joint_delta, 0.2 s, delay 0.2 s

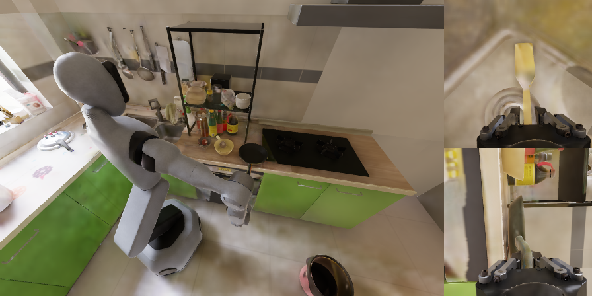R joints 2 7 -111 87 -8 2 77, 387 -483 47, 97 24 2, -2 0 100, 16. L joints 171 27 -43 -36 -112 -24 48, 359 694 -157, 39 -21 -89, -48 -88 0, 24. Camera -219 -652 861, 61 38 -69, 52 -85 0

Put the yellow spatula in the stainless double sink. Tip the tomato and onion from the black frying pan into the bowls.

R427517563483507497520484 L500529573497431481492476
